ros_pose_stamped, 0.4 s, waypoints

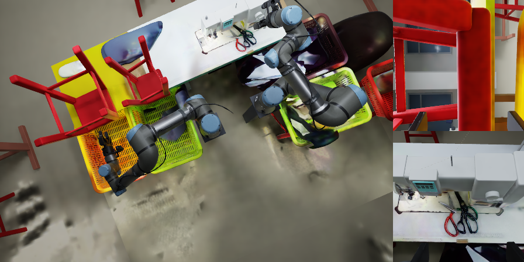R 368 -262 1147, 47 0 -88, 2 -100 1, 87. L 279 898 769, 99 -10 0, 0 0 -100, 88. Camera -145 281 2401, 10 1 -100, -40 -91 -5
right_pose: {position: {x: 0.3677, y: -0.2619, z: 1.1475}, orientation: {x: 0.970, y: 0.010, z: 0.242, w: 0.001}}
right_gripper: {position: 0.0873}
left_pose: {position: {x: 0.2786, y: 0.8975, z: 0.7690}, orientation: {x: -0.473, y: 0.525, z: -0.525, w: 0.474}}
left_gripper: {position: 0.0876}

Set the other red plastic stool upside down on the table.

right_gripper: {position: 0.0874}
left_pose: {position: {x: 0.2295, y: 0.9015, z: 0.8122}, orientation: {x: -0.472, y: 0.526, z: -0.525, w: 0.474}}
left_gripper: {position: 0.0873}
